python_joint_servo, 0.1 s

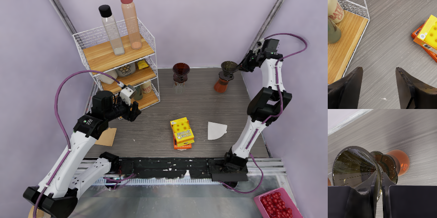R joints -20 124 122 -44 -21 16, 540 -424 210, 72 12 -68, -27 -85 -44, 7. L joints -20 49 52 -34 17 10, 241 168 248, 66 -56 -51, -64 -77 0, 49. Camera -112 15 855, 49 2 -87, -1 -100 -3
right.servo_j([-0.357, 2.169, 2.123, -0.771, -0.374, 0.282])
right.gripper.move(0.007)
left.servo_j([-0.352, 0.852, 0.900, -0.601, 0.296, 0.180])
left.gripper.move(0.049)

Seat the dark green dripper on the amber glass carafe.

right.servo_j([-0.353, 2.121, 2.083, -0.731, -0.370, 0.284])
right.gripper.move(0.000)
left.gripper.move(0.050)
